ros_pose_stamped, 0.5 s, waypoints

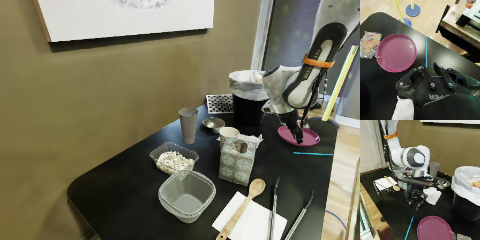R 320 -236 83, -39 -30 -87, -60 80 -1, 33. Camera 213 603 552, 63 -62 -47, -72 -69 -3
pose: {position: {x: 0.3202, y: -0.2364, z: 0.0832}, orientation: {x: 0.304, y: -0.918, z: 0.085, w: 0.242}}
gripper: {position: 0.0335}

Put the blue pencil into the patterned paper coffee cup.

pose: {position: {x: 0.2931, y: -0.2556, z: 0.0149}, orientation: {x: 0.300, y: -0.918, z: 0.081, w: 0.246}}
gripper: {position: 0.0282}
